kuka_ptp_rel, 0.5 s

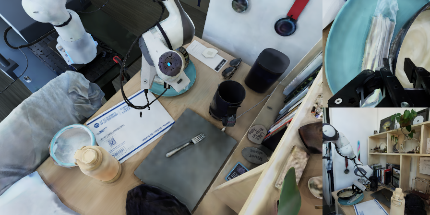R joints 26 20 -18 -130 39 124 -59, 426 157 61, -34 39 -86, -52 68 52, 30. Camera 773 -280 826, -30 34 -89, 76 65 -1

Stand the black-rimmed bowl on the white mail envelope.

PTP_REL {A1 0.01, A2 -0.05, A3 -0.04, A4 0.03, A5 -0.04, A6 -0.06, A7 0.07}
GRIP(30.2)
